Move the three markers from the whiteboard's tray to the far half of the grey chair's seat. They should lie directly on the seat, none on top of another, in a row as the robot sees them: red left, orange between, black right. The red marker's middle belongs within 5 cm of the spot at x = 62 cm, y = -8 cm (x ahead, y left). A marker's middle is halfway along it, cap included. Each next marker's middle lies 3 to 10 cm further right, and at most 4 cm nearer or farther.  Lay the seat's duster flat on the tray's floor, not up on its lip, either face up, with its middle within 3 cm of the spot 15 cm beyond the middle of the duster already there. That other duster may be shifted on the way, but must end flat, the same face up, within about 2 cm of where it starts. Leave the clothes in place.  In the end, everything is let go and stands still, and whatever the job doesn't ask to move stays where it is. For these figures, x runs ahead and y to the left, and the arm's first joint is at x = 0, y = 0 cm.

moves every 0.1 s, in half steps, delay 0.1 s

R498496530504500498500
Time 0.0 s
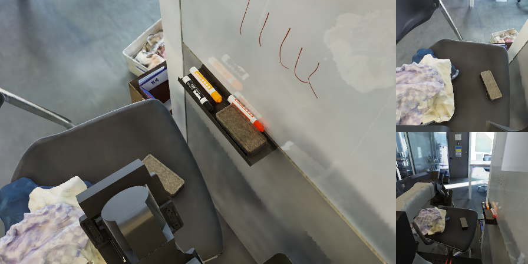C560 R472649290456564563582500557073

R498492558507500495500
R501492584509500492490
R505506590507496488490
R507512589506494487500
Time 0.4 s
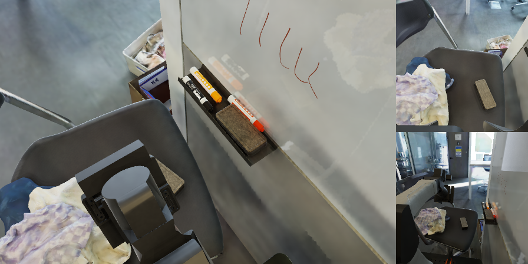C560 R472646301458560568584497554061

R503512559503494490500
R505512559505492488493
R508512569505492488494
R512512588507494488500
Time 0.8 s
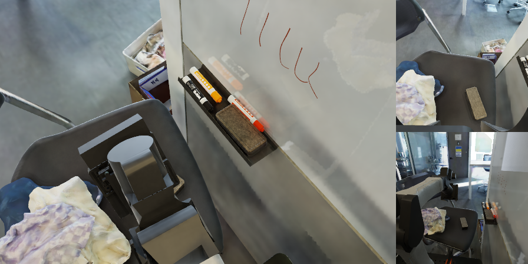C560 R473645312460559570583491555056

R510520566503494490500
R513524563503494487494
R515522570505494488494
R519522586507494488500
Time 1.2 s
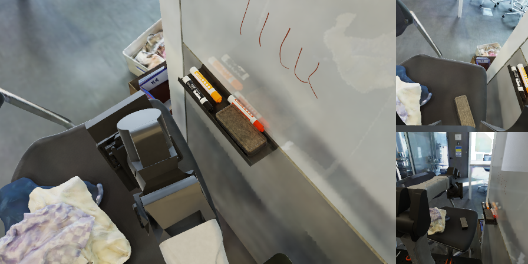C560 R475645324462557573583486554049

R519526565503494490500
R521530562502494488495
R522530568503494487495
R527530583506494487500
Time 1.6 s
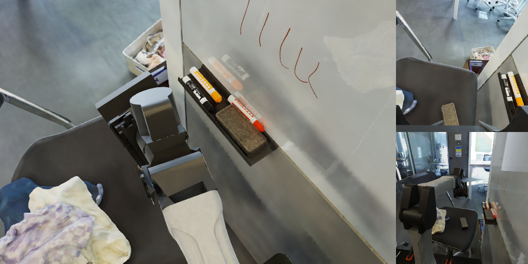C560 R479647335464556575582480553044

R523534563502494488500
R527538561502494488495
R529538566503494487495
R536538579506494487500
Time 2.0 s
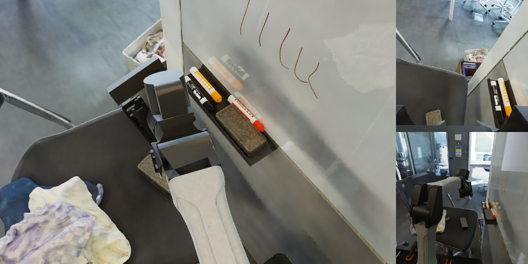C560 R483649344467555577581476553041

R531540560502496488500
R534546557500494487495
R535544561502494488495
R542546574503494487500
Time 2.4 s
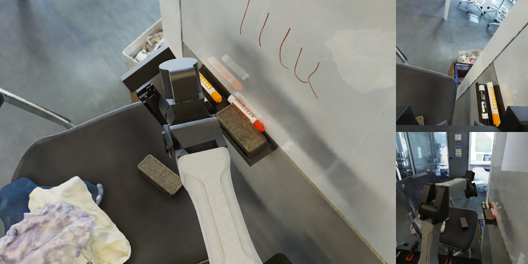C560 R488652356469552579580469552032

R536546556499496489500
R538552555500496487500
R539550556502494488500
R546552564503494487500
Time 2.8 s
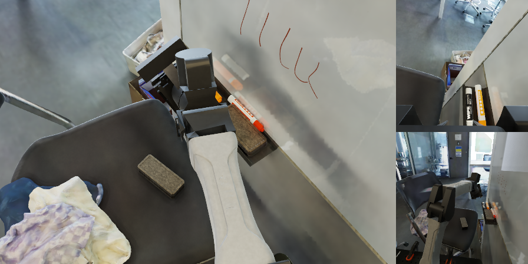C560 R495655365472551581579464550034

R541552547499496489500
R537554536498496490494
R531550528496496492494
R529546527497498495500
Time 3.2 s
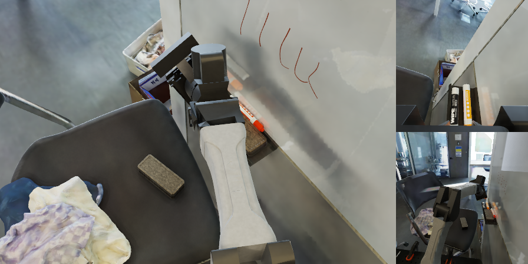C560 R501659371474551582577460549026

R529548524495498493500
R522546518494498495500
R518544513494498495500
R518544510493498496500
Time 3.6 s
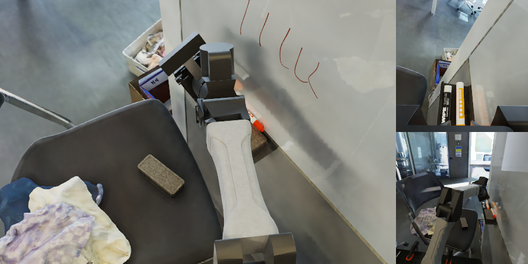C560 R505661374476551582577459548028

R518544510494498498500
R521546509493500496500
R522550508491500498500
R519552508490500497500
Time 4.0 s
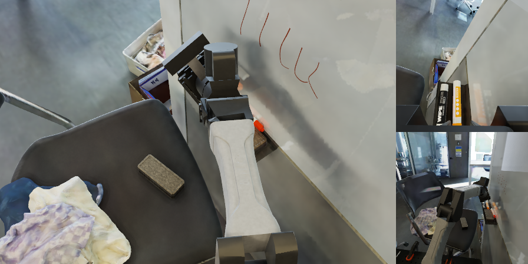C560 R507661374477551583578459547028

R515550507491498498500
R509544505491498498500
R507540504491498498500
R506540502493498496500
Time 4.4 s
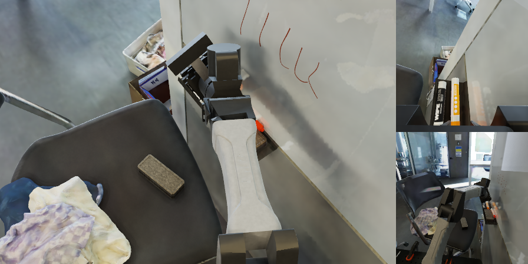C560 R508663375477551583578459547028

R506540502493498496500
R506540502491498498500
R506538502493498499500
R504526501
R501510498
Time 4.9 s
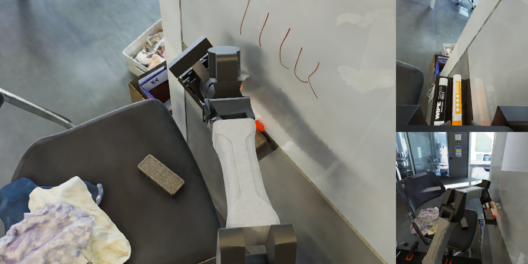C560 R509668375477554581578460549028

R500500497
hold
hold
R500510503497500497500
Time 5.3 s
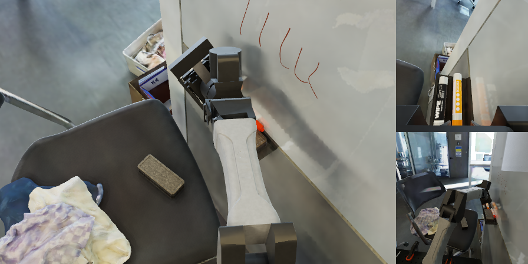C560 R509668375477554581577460549028

R502520507495502496500
R503528513495502496500
R503530515
R503528515
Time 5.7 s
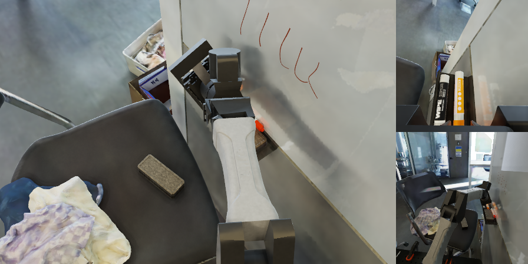C560 R509672376477557579577461551028

R501522514
R501508514
R501508514
R501510514
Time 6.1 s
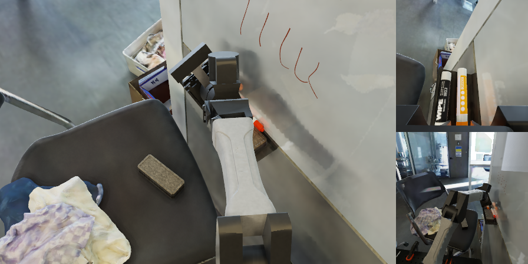C560 R509675377477557579577461551028

R501514514
R501514514
R501514514
R500514513
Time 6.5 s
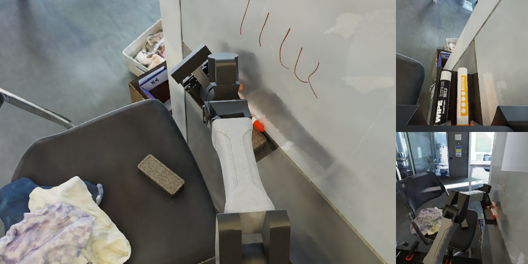C560 R509677378477557579577461551028

R501514511
R501514508
R501512508
R501512508
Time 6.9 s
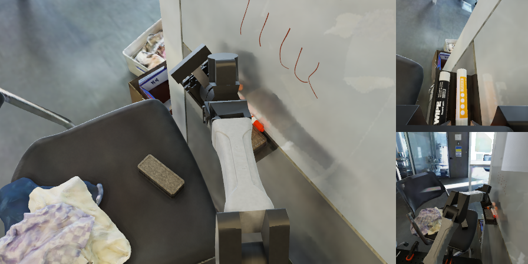C560 R509677379477556579577460550028

R502512507
R501512506
R499512504
R499512502
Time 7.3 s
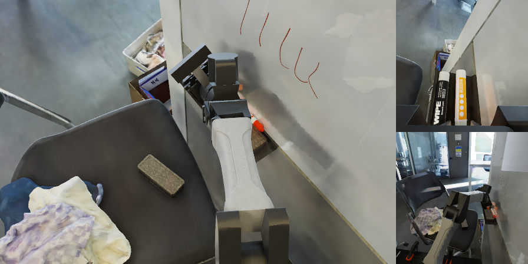C560 R509677380477556580577460550028

R500512500
R500510497
R498510499
R498510499
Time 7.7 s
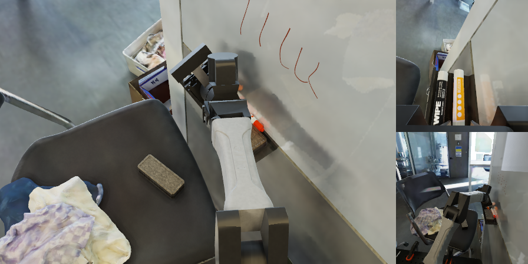C560 R509677380478555580577459549028

R500510497
R500506497
R498502496
R498502496497500500471
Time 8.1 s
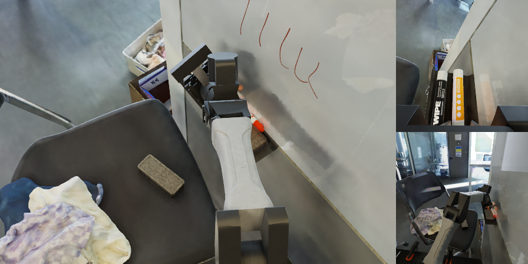C560 R510677380479555580577459549028

R500502497497502500471
R501496498498502499484
R501496498500502500485
R501496498500500500485
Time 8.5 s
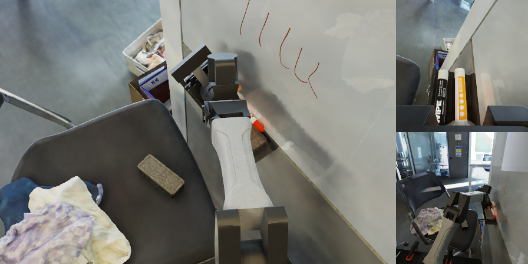C560 R509678380479556580577459549015

R501496498
R501496498
R500496497
R498496499
hold
R501496498
R501496498
R500496500
R498496499
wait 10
R500476500504500501490
R500456497507500501490
R498432496512500502490
R498408496516500503490
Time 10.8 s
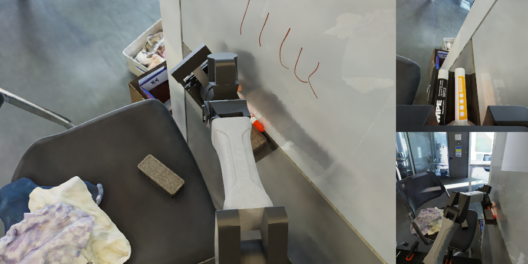C560 R509678379479557579577460550015

R498390496522500502490
R497372497526500503490
R496380499524500502490
R497398500522500502490
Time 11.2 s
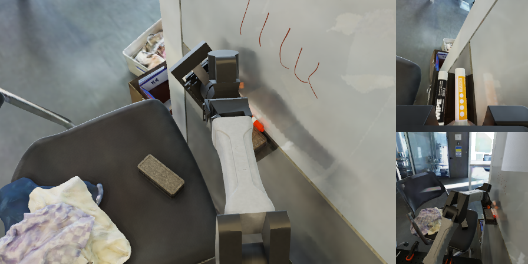C560 R510673378479556580577459549015

R497422500517500501490
R496432502516500503490
R496432502514500502490
R496434502514500502490
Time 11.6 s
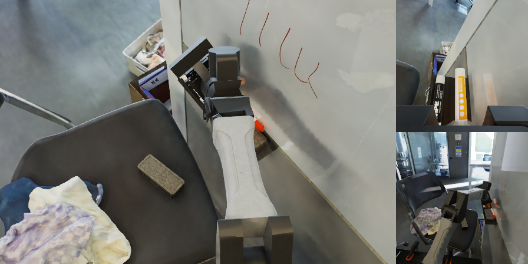C560 R510670378479554582577458548015

R497436503514500502490
R496446502512500502490
R496464505509500502490
R496486505
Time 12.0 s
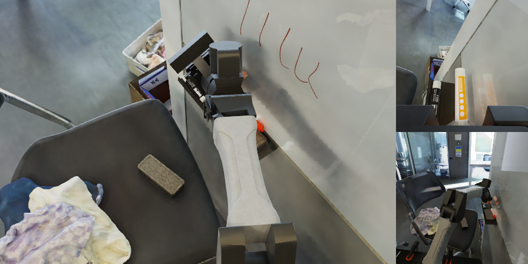C560 R510661378479549585577456545015

R497504503
R499510502
R499510502
R499510502
R499510502
R500510500
R500510500
R500510500
R500510500
R500510500
R500510500
R500510500
R500510500
R500510500
R500510500
R470506496497496503490
R441504493498494506490
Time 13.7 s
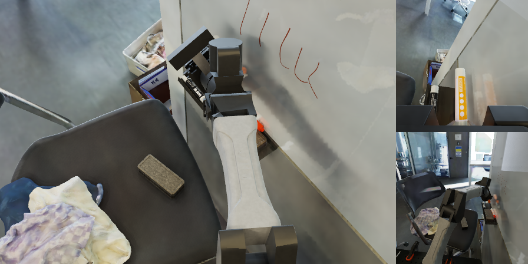C560 R509660379478548585578455545015

R417502488498490509490
R406500484498490512490
R410498483497492513490
R445500488497496510490
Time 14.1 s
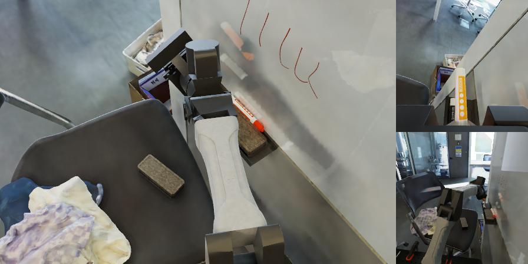C560 R493660377470547583576459550015

R449508486495498512490
R445516485493498512490
R432524482490498515490
R442526485490496512490
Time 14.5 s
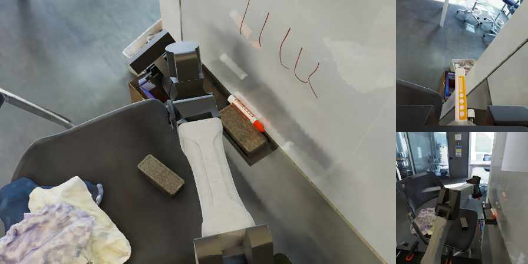C560 R485660375466546582577464552015

R440540484487498513490
R442554485484500513490
R436568483481500513490
R449564486482500509490
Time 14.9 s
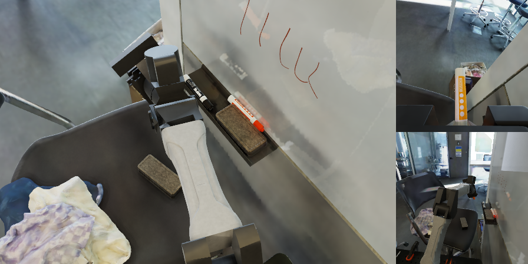C560 R475662372461547579578471555015

R450572485480500509490
R453578484480502509490
R449586483478502511490
R460572485481502507490
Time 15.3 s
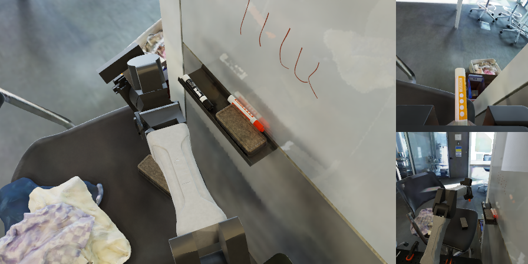C560 R464670370458551575579481558015

R470582486479502506490
R482594487478504505490
R486610488475506502490
R491596490479506501490
